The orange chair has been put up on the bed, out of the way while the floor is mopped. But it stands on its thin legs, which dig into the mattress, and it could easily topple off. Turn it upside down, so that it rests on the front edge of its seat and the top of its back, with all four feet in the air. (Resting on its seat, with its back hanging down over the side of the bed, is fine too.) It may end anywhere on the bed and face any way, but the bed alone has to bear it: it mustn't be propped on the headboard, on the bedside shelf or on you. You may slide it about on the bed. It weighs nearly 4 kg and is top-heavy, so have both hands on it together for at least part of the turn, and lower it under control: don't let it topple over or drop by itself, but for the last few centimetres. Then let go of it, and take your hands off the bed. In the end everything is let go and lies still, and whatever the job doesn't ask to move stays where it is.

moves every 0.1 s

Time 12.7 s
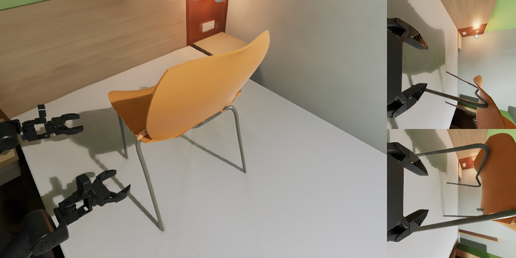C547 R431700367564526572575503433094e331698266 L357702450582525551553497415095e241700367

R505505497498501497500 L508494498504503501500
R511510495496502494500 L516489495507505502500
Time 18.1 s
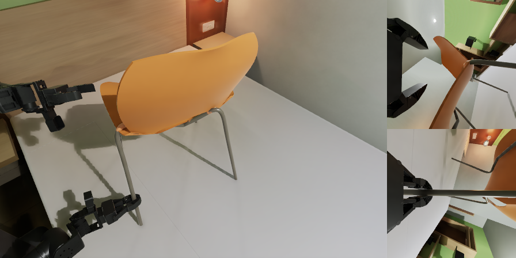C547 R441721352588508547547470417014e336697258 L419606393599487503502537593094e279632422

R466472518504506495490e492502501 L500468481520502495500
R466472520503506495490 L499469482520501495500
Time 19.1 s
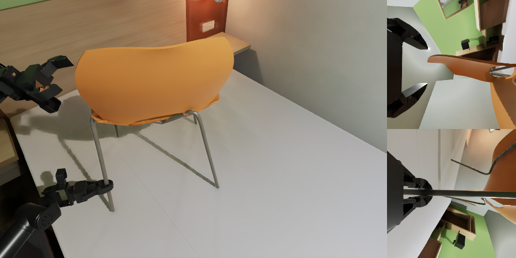C547 R410718367595508529530469410014e326699268 L417581378596474492503481598094e282614420

R502478505503502495490e516498502 L500500497
R506478504503501495490 L500502499
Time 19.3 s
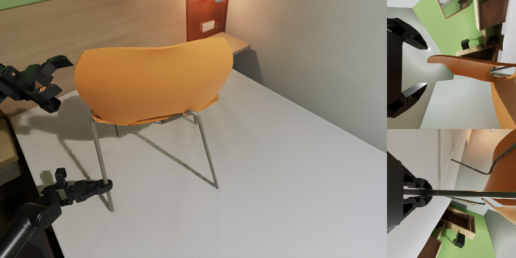C547 R409718367596508528529469410014e328699268 L417581378596474491503480598094e282613420

R506478504504501496490
R505478503504500496490
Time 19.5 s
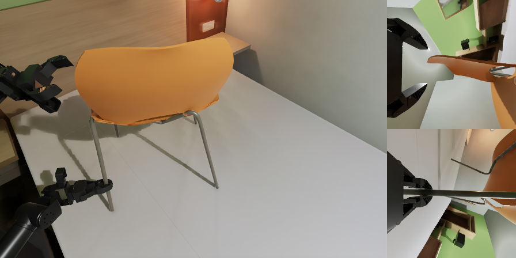C547 R409718367596507528529469409014e329699268 L417581378596474491503480598094e282613420

R505478503504500496490
R505481503503500496490
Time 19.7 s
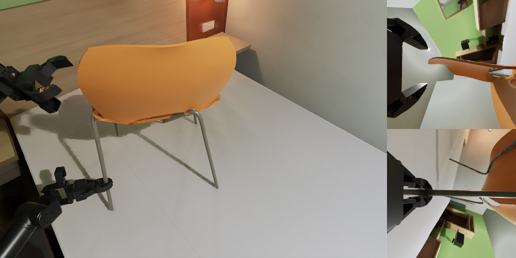C547 R410715367596505528529470409014e329699268 L417581378596474491504480598094e282613420

R503488502502501497490
R501496500
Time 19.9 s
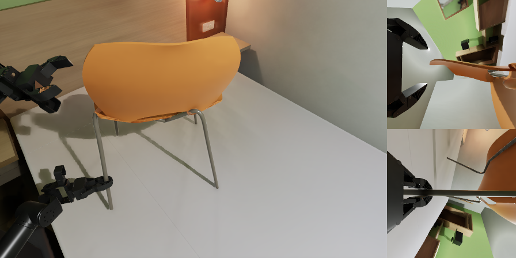C547 R411713368596503528528470409014e330699269 L417581378596474491504480598094e282613420

hold
hold
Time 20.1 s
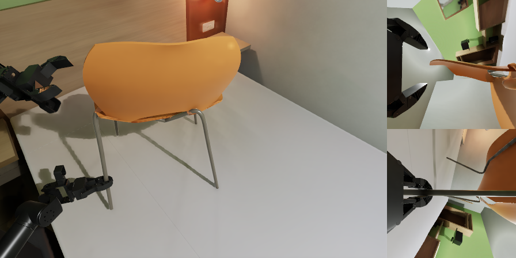C547 R411712368596503528527470408014e330699269 L417581378596474491504480598094e282613420

hold
L505501497501500500460
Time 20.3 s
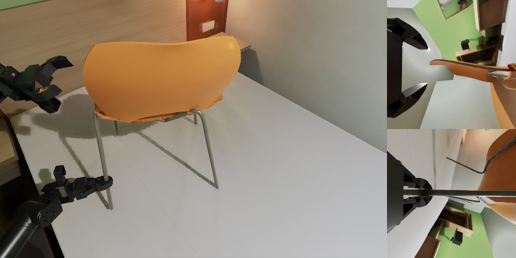C547 R411713368596503528527471408014e330699269 L417581377596474491504480598093e282613420

L510501494501500500460
Re514498496 L520502489501500500460
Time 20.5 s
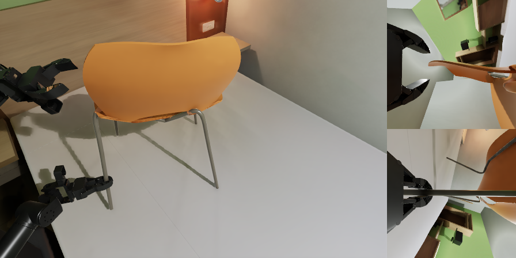C547 R411713368596503528527471408014e330698268 L420582376596474491504479598068e284613418

Re518497495 L527501487501500500465
L531499488501500500482
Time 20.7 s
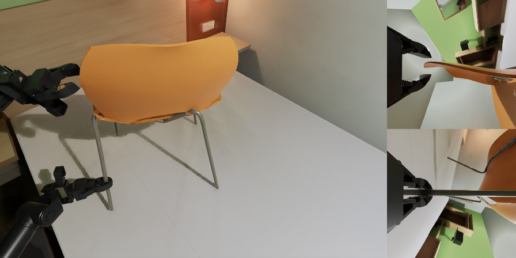C547 R410714367596503528527470408014e333698268 L425582373596475490504478597048e289613415

R501497502 L531497492501499500491
R501498501 L524495496
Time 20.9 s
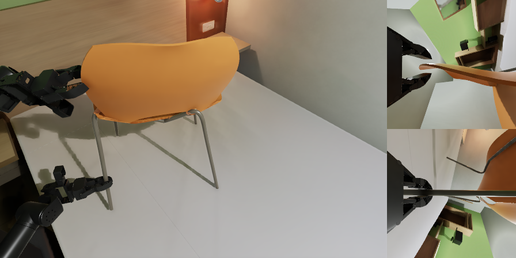C547 R411713367596502528527470408014e334698268 L431582371596475490504478597043e294613411

Re518496496 L518495498
Re518496496 L509496501500500500460
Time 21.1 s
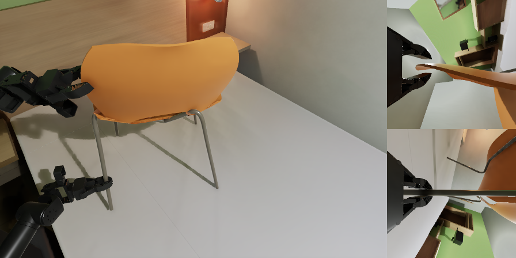C547 R410713367596503528527471408014e336697267 L434581371596475490504477597039e296612409

L503498501500500500460
L500498501500500499466
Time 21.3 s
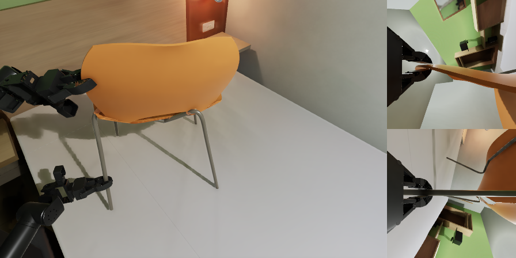C547 R410713368596502528527470408014e337697267 L434581370596475490505477597014e297612409

L500498502500499499484
L500498503500499499487
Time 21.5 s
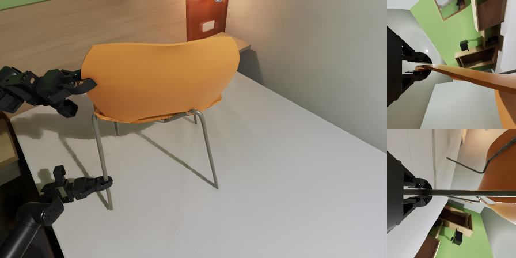C547 R410713368596502528527471408014e337697267 L434581370596475490505477597014e297612408

L500498503500499500487
L500498503500499500487
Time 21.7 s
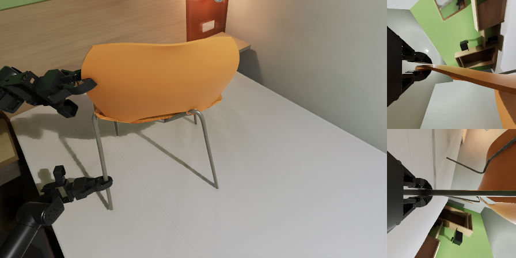C547 R410713368596503528527471408014e337697267 L434581370596475490504477597014e297612408

L500498502
L500499502
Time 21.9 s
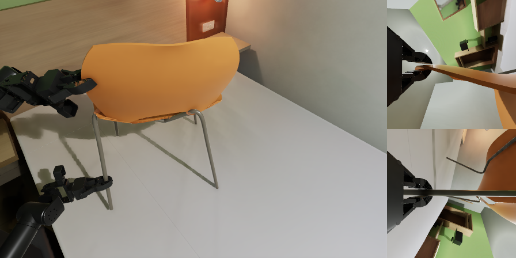C547 R410713368596503528527471408014e338697267 L434581370596475490504477597014e297612408

L500499502
L500499502
L500499502
L500499502
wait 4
R503495502498499500490 L500493511498499499490
R506489504497499500490 L501487520497499499490
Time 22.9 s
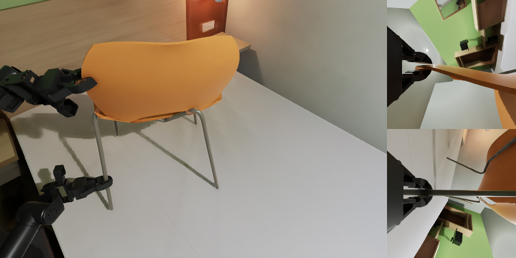C547 R411711368596503528528469409014e338697267 L435580372596475491504478598014e297612409

R511476506494497498490 L501475538494497498490
R516467506492496497490e526491496 L500467550492495497490
